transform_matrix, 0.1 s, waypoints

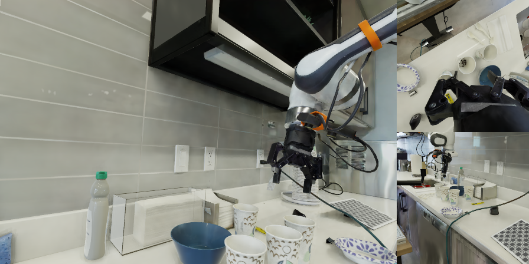R 475 -6 221, 0 29 -96, 50 83 25, 88. Camera 237 531 316, 75 -65 7, -66 -75 6
matrix: -0.865 0.502 -0.004 0.475 0.479 0.829 0.290 -0.006 0.149 0.249 -0.957 0.221; gripper: 0.088

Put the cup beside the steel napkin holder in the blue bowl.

matrix: -0.696 0.716 -0.051 0.519 0.620 0.635 0.461 -0.032 0.363 0.289 -0.886 0.207
